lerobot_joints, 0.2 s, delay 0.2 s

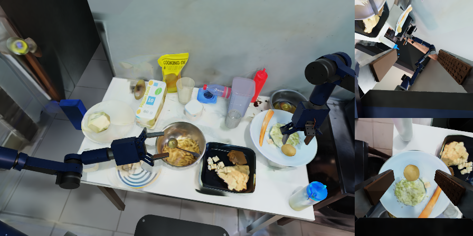R joints 4 44 -73 -69 -92 33, 483 -365 190, -21 -4 -98, -13 99 -1, 74. L joints 49 35 -109 -55 -51 -123, 373 96 241, 28 -95 12, 52 26 81, 74. Camera 17 -1 931, 56 9 -82, 16 -99 0
{"right_j1.pos": 3.6, "right_j2.pos": 44.1, "right_j3.pos": -73.1, "right_j4.pos": -68.8, "right_j5.pos": -92.2, "right_j6.pos": 33.4, "right_grip.pos": 98, "left_j1.pos": 49.1, "left_j2.pos": 34.7, "left_j3.pos": -108.9, "left_j4.pos": -54.5, "left_j5.pos": -50.6, "left_j6.pos": -123.0, "left_grip.pos": 98}

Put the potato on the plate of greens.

{"right_j1.pos": 4.6, "right_j2.pos": 43.9, "right_j3.pos": -72.9, "right_j4.pos": -68.4, "right_j5.pos": -93.0, "right_j6.pos": 33.4, "right_grip.pos": 100, "left_j1.pos": 49.0, "left_j2.pos": 34.9, "left_j3.pos": -108.5, "left_j4.pos": -54.3, "left_j5.pos": -50.6, "left_j6.pos": -123.4, "left_grip.pos": 100}
